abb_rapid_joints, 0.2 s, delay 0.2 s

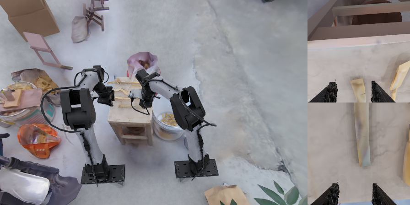R joints 31 119 92 -54 -10 -49, 355 15 50, 5 22 -97, 98 -18 1, 36. L joints 2 120 92 -65 13 -78, 384 206 47, -4 -22 -97, 98 -18 0, 36. Camera -126 -10 874, 51 -3 -86, -6 -100 0
T_ROB_R: MoveAbsJ [30.7,118.8,91.6,-53.7,-9.5,-48.7], vmax, fine, tool0;
T_ROB_R: g_MoveTo 35.6;
T_ROB_L: MoveAbsJ [2.0,119.6,91.9,-64.8,12.6,-77.7], vmax, fine, tool0;
T_ROB_L: g_MoveTo 35.9;

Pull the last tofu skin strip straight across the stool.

T_ROB_R: MoveAbsJ [27.7,103.8,78.3,-51.0,-12.5,-52.3], vmax, fine, tool0;
T_ROB_R: g_MoveTo 35.4;
T_ROB_L: MoveAbsJ [8.0,105.5,81.8,-63.9,13.3,-65.6], vmax, fine, tool0;
T_ROB_L: g_MoveTo 36.1;
